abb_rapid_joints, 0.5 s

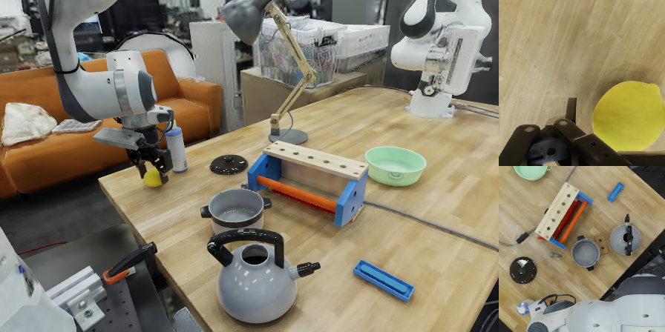R joints 37 32 16 -131 -25 161 42, 289 420 26, 0 -1 -100, -51 86 -1, 75. Camera 160 -338 448, 44 75 -48, 85 -53 -5
MoveAbsJ [36.5,31.9,15.7,-131.2,-24.7,160.5,42.0], vmax, fine, tool0;
g_MoveTo 74.9;

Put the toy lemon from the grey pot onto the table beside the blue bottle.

MoveAbsJ [34.5,29.4,18.1,-132.0,-23.4,158.9,40.6], vmax, fine, tool0;
g_MoveTo 87.5;
